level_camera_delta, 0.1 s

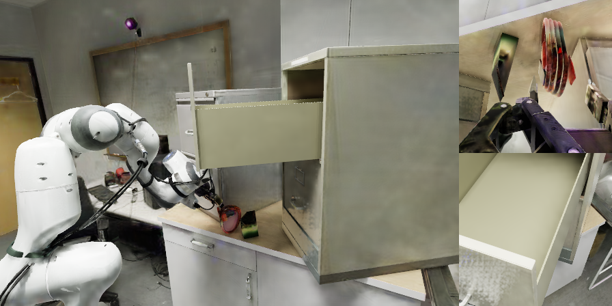R -81 485 1046, 46 79 41, -65 -2 76, 55. Camera 659, -1 23 97, 100 5 0

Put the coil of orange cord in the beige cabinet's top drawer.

R527547524498498499501
